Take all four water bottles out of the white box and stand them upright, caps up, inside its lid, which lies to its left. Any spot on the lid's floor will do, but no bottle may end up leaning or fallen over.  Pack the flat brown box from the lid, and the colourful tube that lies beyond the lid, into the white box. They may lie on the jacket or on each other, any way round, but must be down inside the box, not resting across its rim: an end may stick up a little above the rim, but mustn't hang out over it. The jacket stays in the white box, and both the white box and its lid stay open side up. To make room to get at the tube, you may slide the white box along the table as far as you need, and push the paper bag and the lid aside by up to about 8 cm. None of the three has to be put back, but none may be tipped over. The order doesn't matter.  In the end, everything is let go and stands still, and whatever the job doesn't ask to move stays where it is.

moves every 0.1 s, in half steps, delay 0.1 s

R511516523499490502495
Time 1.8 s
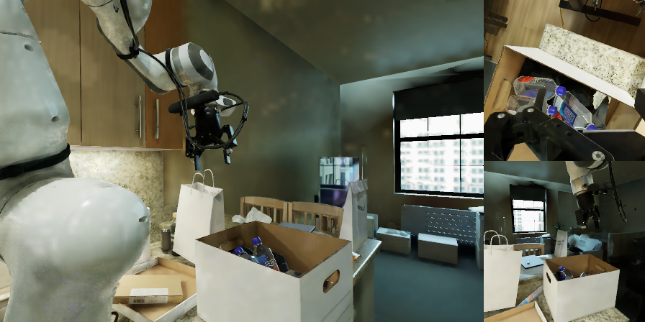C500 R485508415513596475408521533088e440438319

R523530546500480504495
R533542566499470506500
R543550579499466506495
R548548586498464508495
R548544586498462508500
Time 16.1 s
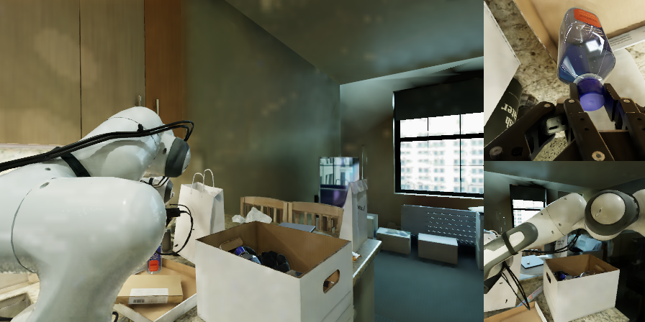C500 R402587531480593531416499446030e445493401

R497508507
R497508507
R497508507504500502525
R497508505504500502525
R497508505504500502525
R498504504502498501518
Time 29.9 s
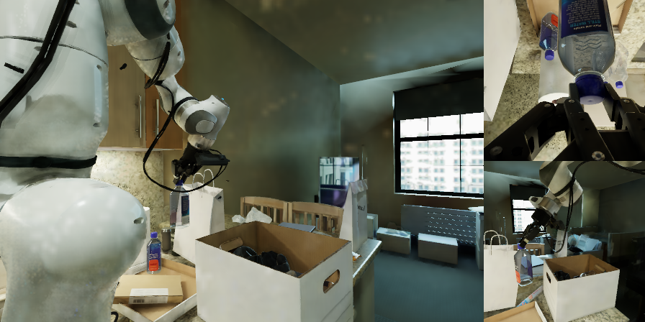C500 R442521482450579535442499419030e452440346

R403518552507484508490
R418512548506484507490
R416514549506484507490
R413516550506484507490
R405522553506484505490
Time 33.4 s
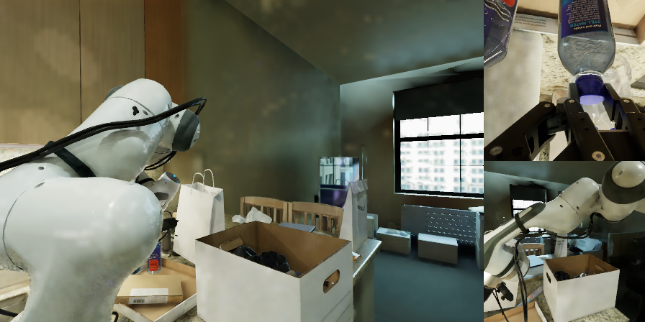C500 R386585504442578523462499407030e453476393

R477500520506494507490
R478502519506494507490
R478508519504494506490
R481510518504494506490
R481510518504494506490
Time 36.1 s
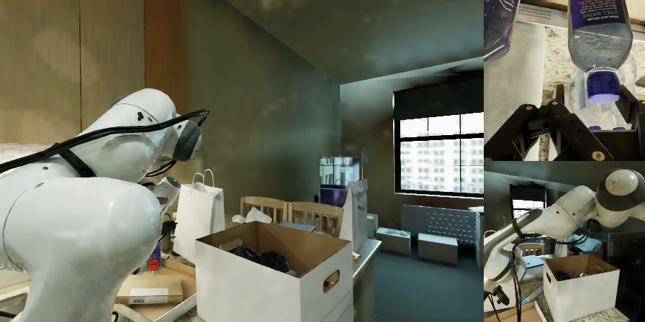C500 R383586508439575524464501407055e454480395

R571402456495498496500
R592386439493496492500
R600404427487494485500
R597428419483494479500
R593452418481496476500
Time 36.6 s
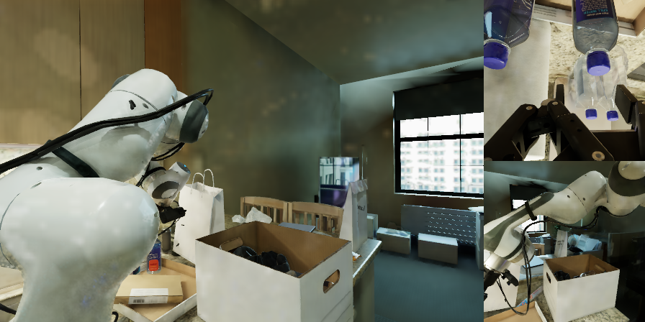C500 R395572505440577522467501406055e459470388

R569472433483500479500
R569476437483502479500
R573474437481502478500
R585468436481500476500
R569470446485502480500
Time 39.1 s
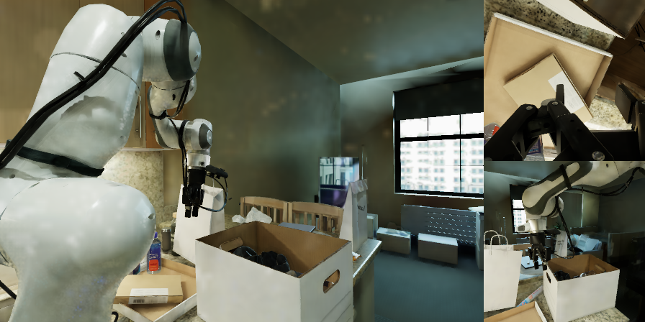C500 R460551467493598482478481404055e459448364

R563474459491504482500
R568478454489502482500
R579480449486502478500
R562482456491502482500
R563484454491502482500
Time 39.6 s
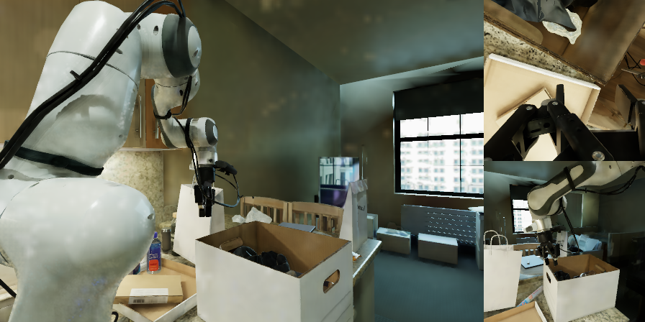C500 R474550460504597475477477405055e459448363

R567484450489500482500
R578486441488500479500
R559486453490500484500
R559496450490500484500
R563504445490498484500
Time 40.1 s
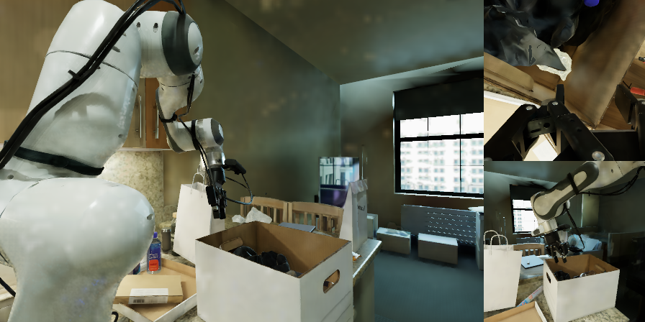C500 R487550454516594469476473407055e460447362

R571512438489498482500
R552508449492498485500
R544522452494498489500
R539536454496498489500
R542552451498498490500
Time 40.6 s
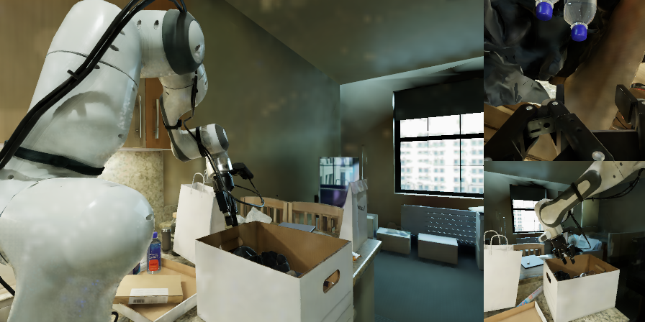C500 R498554446525589462476468408055e461447362

R533542462500500491500
R531550466502502492500
R530558468502502492500
R530568468502502490500
R525560474503504493500
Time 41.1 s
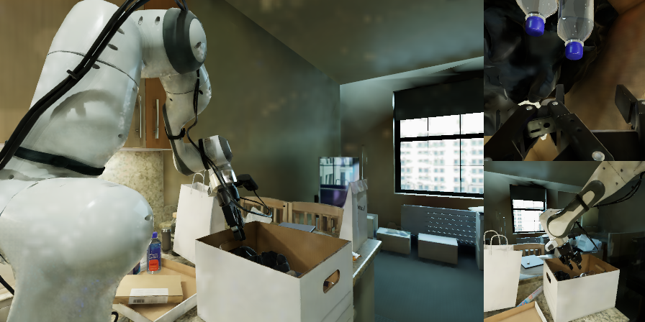C500 R504564438530587460477465409055e462448362

R522554477503506493500
R519544482503506493500
R518538484506506492500
R517534488505506494500
R514530489505506494500
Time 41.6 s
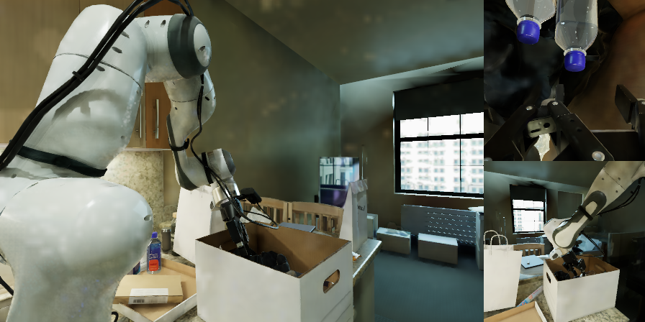C500 R508574433533585458477464409055e464449364

R512524492505506494500
R511520494505506494500
R511518496507506494500
R511518496506506496500
R511518496506506496500
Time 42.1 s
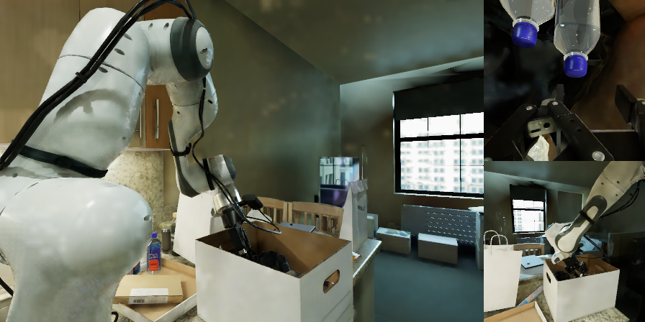C500 R509578431534584458477464410055e465450365

R508514497506506496500
R506510501506506496500
R504506502506506496500
R503502503506506496500
R503502503507506494500
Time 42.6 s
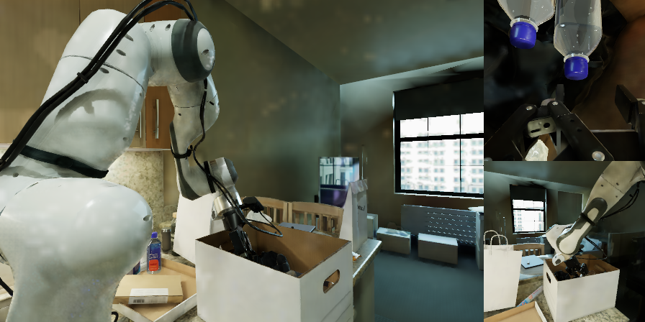C500 R510580430534584458477464410055e466450365

R503502503507506494500
R504502502506506496500
hold
hold
R498496499
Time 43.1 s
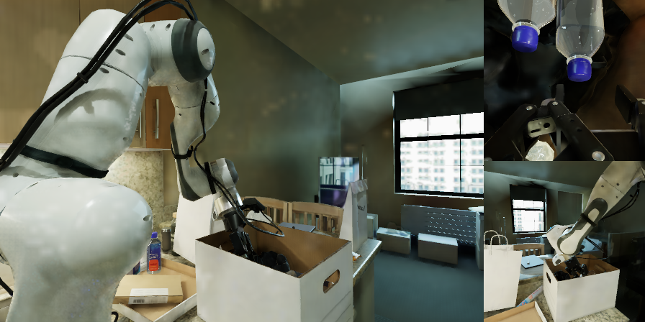C500 R511580431534585459474467409055e466450365

R496496500
R496496498
R498496499
R499496497
R501496498
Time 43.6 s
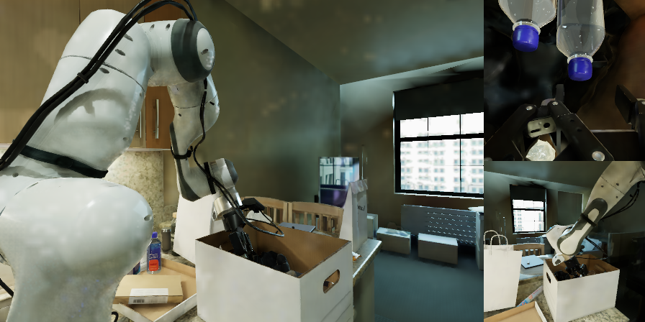C500 R511580431535584459474467409055e466450365

R499496497
R499496497
hold
hold
hold
hold
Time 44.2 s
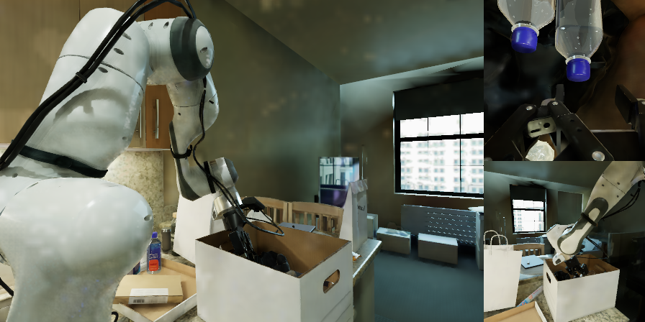C500 R511580430535584459474467409055e466450365

hold
R510520493499502502500
R521538488499504502500
R530554483499506502500
R536566484499508502500
R532566488
R527560490
R519542498501502498460
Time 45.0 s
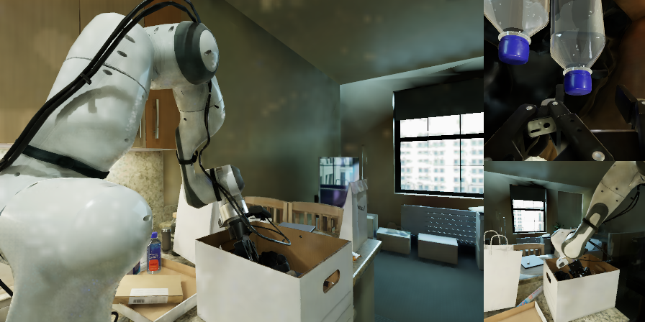C500 R515587426532585458471466410055e468452366

R512528503501500498460
R508516506501500498460
R507512508501500498460
R508512506499500497467
R508512506499500497470
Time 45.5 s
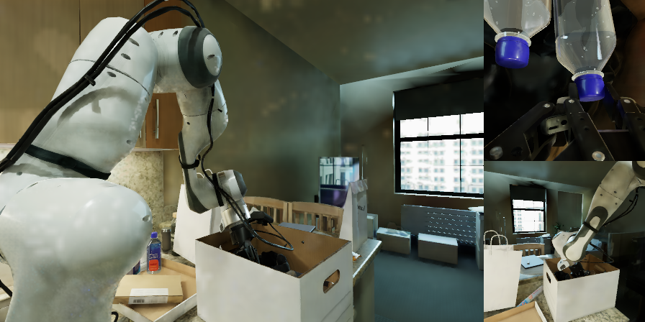C500 R516590426532585458471467410030e469453368

R506512505499500497469
R506510505501500498469
R506508507
R505506504
R505504504
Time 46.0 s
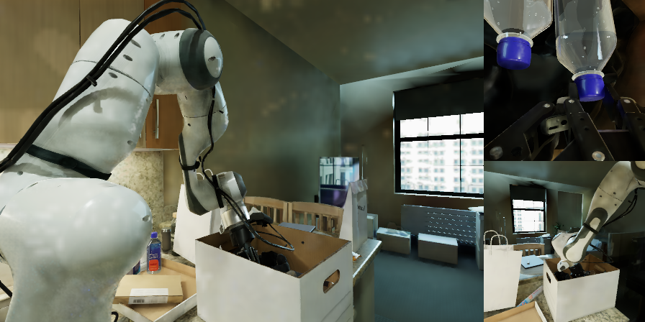C500 R516591426533584458470467410030e469453368

R503502503
R493466506506500516490
R483428508511500529490
R471386515516498541490
R457352522520496547490
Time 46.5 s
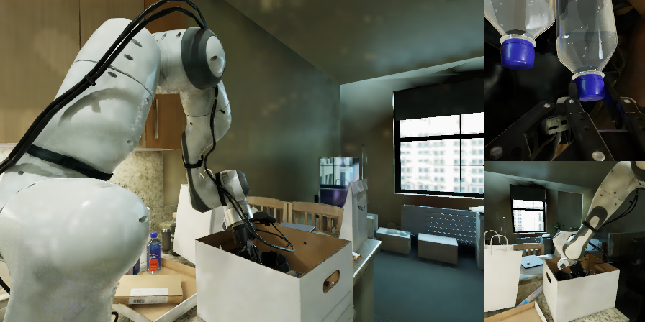C500 R517589427527587459471467410030e470453366

R441330528522494548490
R444366516514494535490
R436368514512494536490
R429368515512494541490
R424354522515494549490
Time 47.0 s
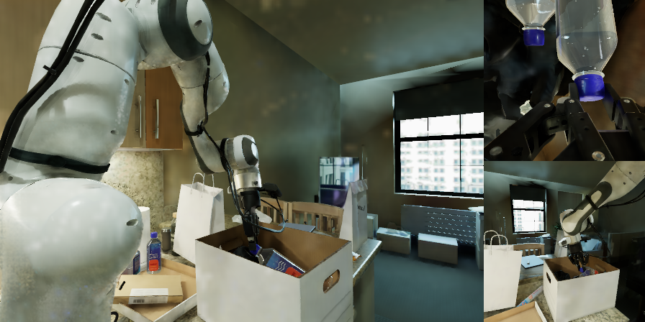C500 R512566433506596471477473406030e466445355

R424338526518494550490
R423330528520494551490
R434374518515492540490
R431376521515492540490
R425372525517492545490
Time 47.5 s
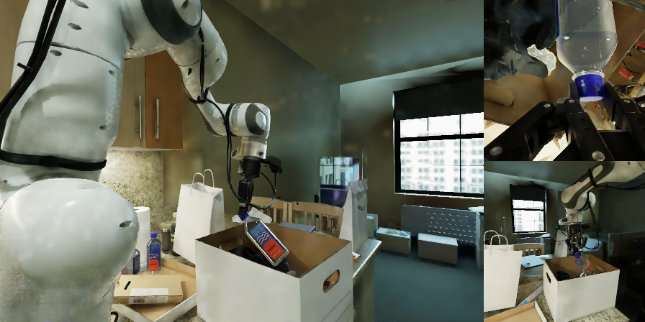C500 R504541439482597482482479404030e464442349

R406362540520494551490
R397354551524496553490
R416390538519496540490
R417416536517496534490
R412436538516498532490
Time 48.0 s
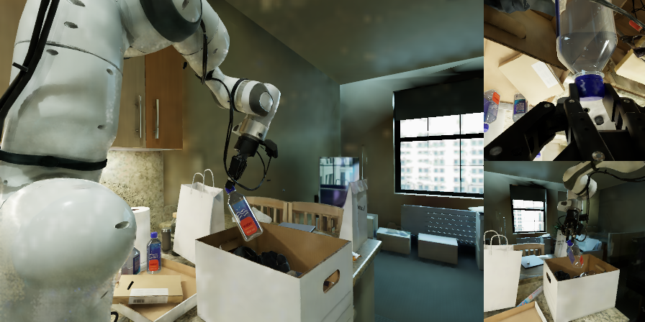C500 R493522447459591493484486402030e464442348

R400440544517498534490
R413450535513498528490
R412456538512500526490
R405464544512502526490
R395466555513506528490
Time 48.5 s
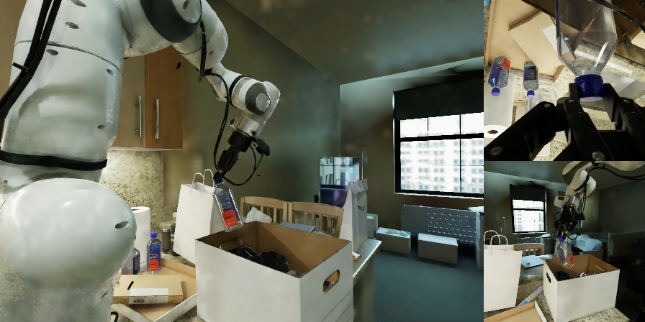C500 R482516455447585502483491402030e464442348

R409474548511506523490
R408480550512508521490
R403484552512510521490
R394484557513512524490
R408486546511508518490
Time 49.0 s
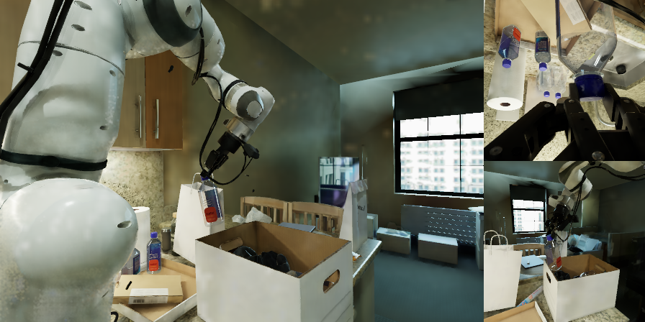C500 R469514465437577510479496402030e463443350

R408490546509510518490
R407494547510510516490
R399498552509512518490
R411498540508510515490
R411504540508510512490
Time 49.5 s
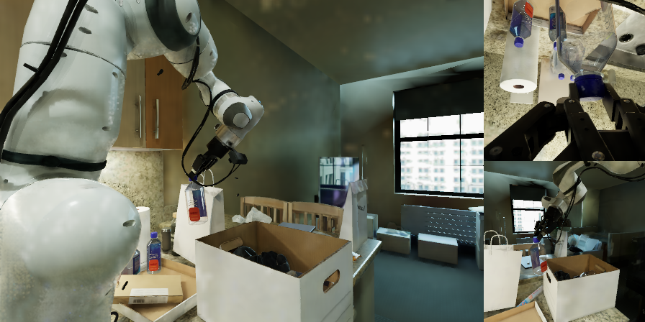C500 R457515474432571518472499404030e462443351

R412510543506512511490
R405516548506514511490
R416512538506510511490
R416518538505510509490
R418522539504512506490
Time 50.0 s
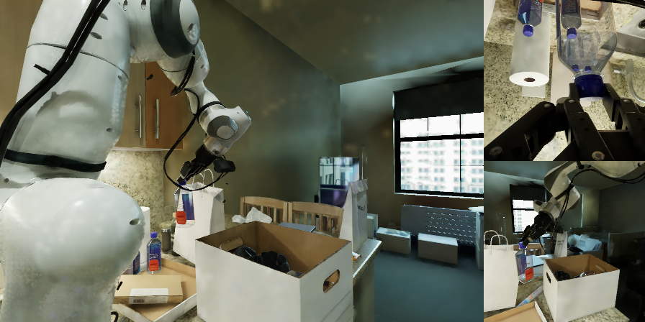C500 R445520483431568525465500406030e461444354

R411528545504514506490
R420520534502510505490
R418524535502510505490
R421526538502512505490
R414532542502514505490
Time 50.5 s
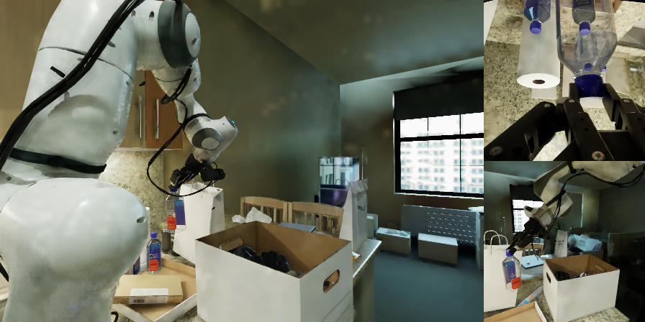C500 R435528491433567531459501409030e460446358

R425524533502510505490
R422528534502510505490
R421528538502512505490
R415532545502514505490
R423522537502510505490
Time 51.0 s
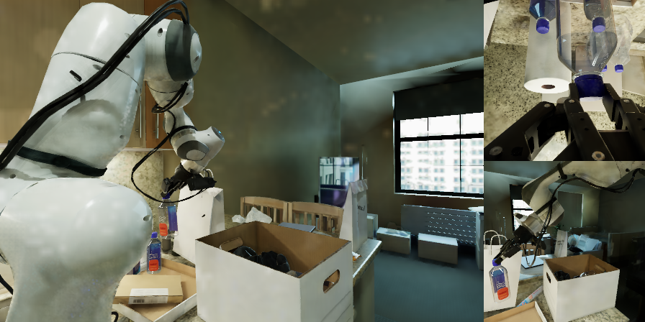C500 R425536498435567537451501413030e459449364

R422524541502510505490
R422524545502512505490
R416530552502514505490
R425524542501510507490
R430536538501508507490
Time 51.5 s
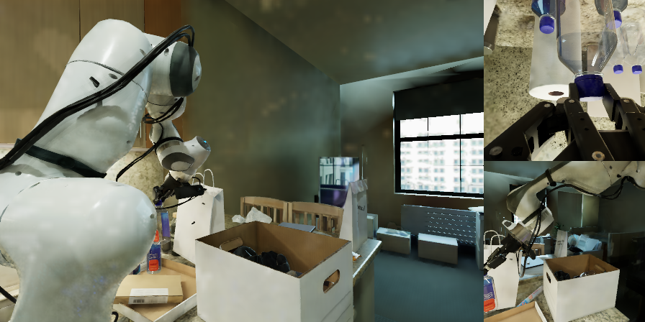C500 R414544506438567542445502417030e457453371

R437548537502508505490
R437560537502508505490
R444544529502506505490
R453552520505502504490
R465558514505500504490
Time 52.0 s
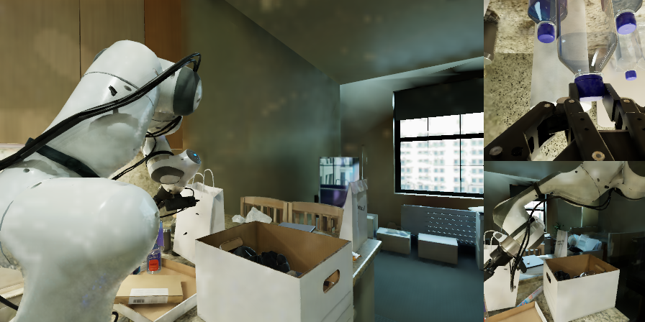C500 R407555511440566545440500420030e457460379

R469570510505498503490
R472582507505496503490
R472584507505496503490
R472576507505496503490
R474556508508496502490
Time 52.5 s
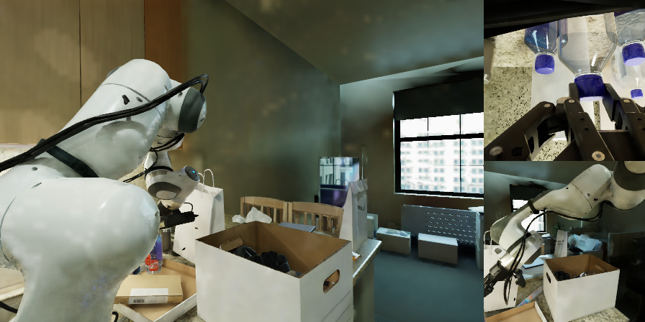C500 R406571512440566545439499421030e458467386

R474538508508496502490
R475528506508496502490
R474512503506496501490
R474510503506496501490
R475510502506496501490
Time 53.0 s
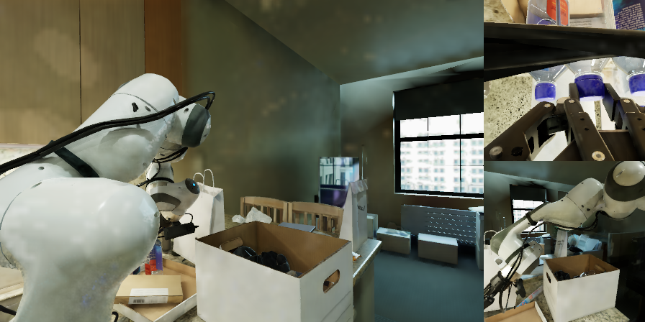C500 R406581512440566545439499421030e460474391

R475510502506496501490
R476506500506496501490
R476506500506496501490
R476504500506496501490
R476506500506496501490
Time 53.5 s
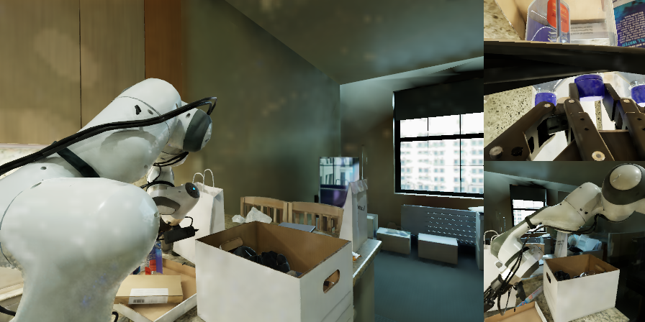C500 R406585512440566545439499421030e461476392

R474510499506496501490
R475512497504496500490
R475512497504496500490
R476512495504496500490
R476512495504496500490
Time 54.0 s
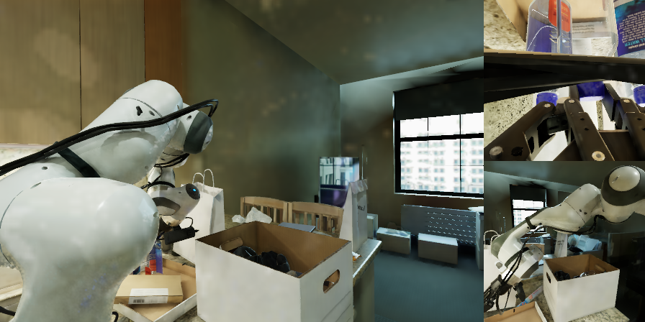C500 R406585513440565546439499421030e461477393

R474510494505496498490
R474510494503494497490
R474510494503494497490
R475510493503494497490
R477512494
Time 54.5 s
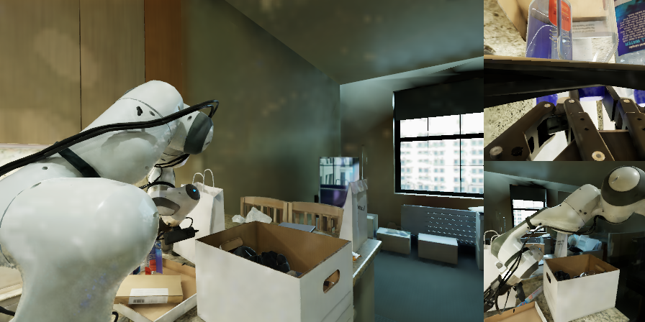C500 R406585513439565546439499421030e461477393

R478512494
R478512494
R478512494503496499525
R478512494503496499525
R478512494503496499525
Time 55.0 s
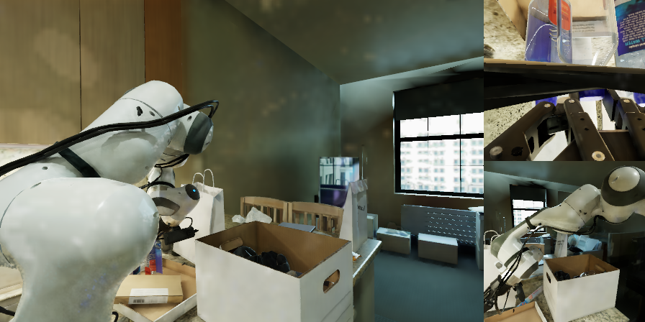C500 R406585513439565546439500421033e461477393

R480506495503498499518
R485496500503498499509
R490486502
R497486503
R502490501
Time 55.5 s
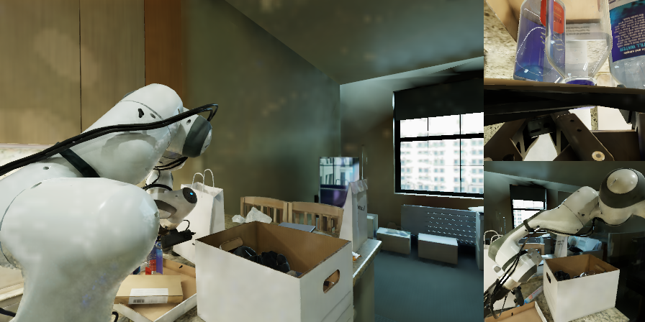C500 R403587512439564546440500420055e460479394

R505494498
R504496495
R505496494
R505496494
R514456493
R523416493
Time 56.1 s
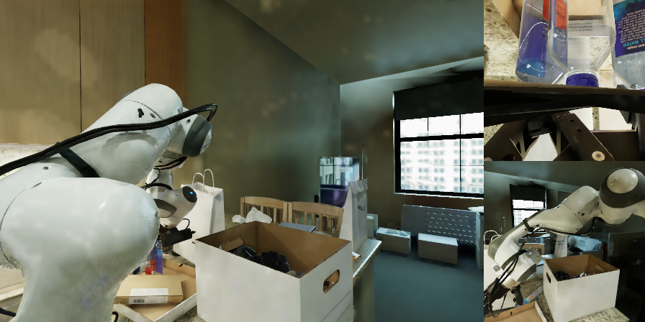C500 R403586513439564547440501420055e460477393

R544392476493498492500
R563382454485498489500
R576408432480496482500
R580438418475496477500
R576464412473496477500
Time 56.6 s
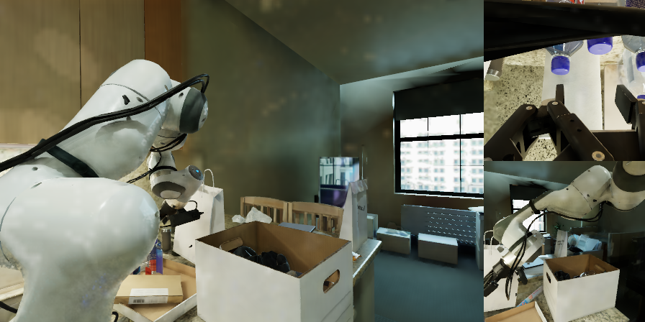C500 R413568513443568547440505420055e459466385

R552488425475496482500
R549492428475498482500
R553492428476498480500
R563488426475498477500
R547490436479498484500
